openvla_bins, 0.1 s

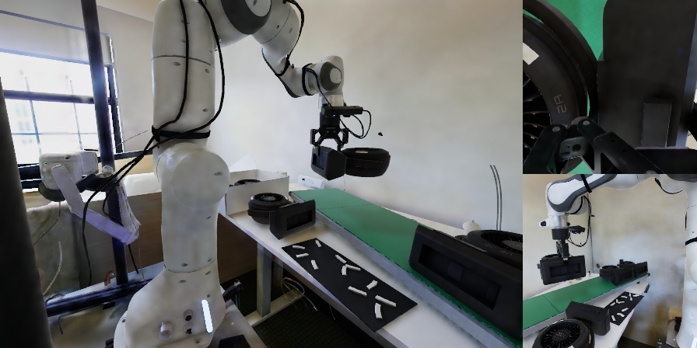R 264 -76 829, 3 98 21, -100 4 -6, 78. Camera 381, 1 -98 -20

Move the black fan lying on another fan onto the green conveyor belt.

131 135 131 128 125 128 186
